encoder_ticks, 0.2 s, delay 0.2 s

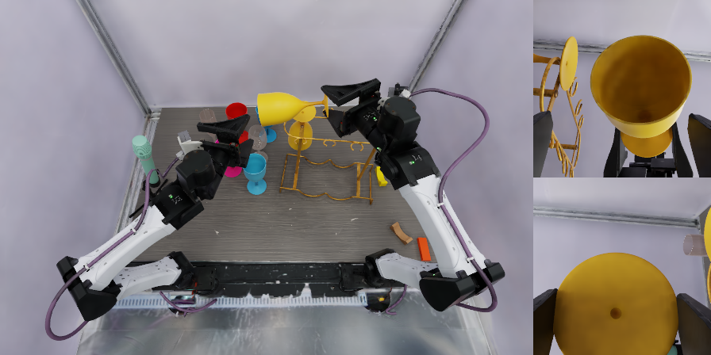R joints 20 66 79 -20 -4 80, 339 -132 458, 91 41 -10, -2 -20 -98, 75. L joints -47 57 59 -4 -30 -94, 285 77 416, 95 -30 -4, 6 4 100, 86. Camera -162 11 973, 49 2 -87, -1 -100 -3
2272,2800,2952,1826,2000,2954,75,1509,2698,2722,2000,1701,974,86

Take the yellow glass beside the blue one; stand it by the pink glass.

2303,2757,2917,1840,2046,3001,61,1515,2695,2734,2024,1720,964,87
